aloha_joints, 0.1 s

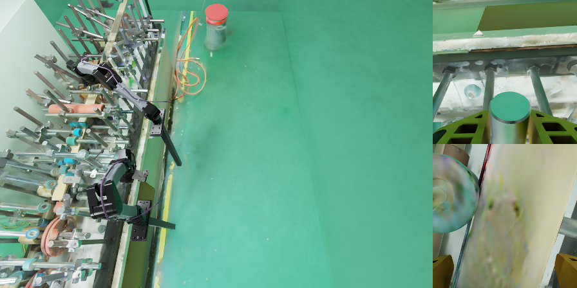R joints -27 146 132 -60 14 44, 474 -599 916, 12 -34 -93, -96 -29 -2, 75. L joints -76 89 45 -43 -15 107, 102 81 898, 26 1 -97, 4 100 2, 24. Camera -406 389 2034, 1 -42 -91, -100 -2 0
[-1.319, 1.550, 0.781, -0.745, -0.255, 1.869, 0.26, -0.472, 2.542, 2.298, -1.047, 0.248, 0.774, 0.81]

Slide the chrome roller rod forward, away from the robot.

[-1.319, 1.550, 0.781, -0.745, -0.255, 1.869, 0.00, -0.482, 2.575, 2.399, -1.119, 0.226, 0.779, 0.89]
